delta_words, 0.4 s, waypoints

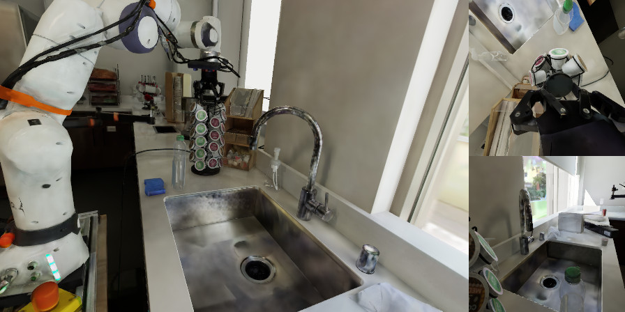R -111 117 1083, 0 100 0, -96 0 27, 66. Camera 452, 2 32 95, 100 -7 0

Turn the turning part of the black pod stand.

R left 1 down 1 near 4 tipleft 1 close 40
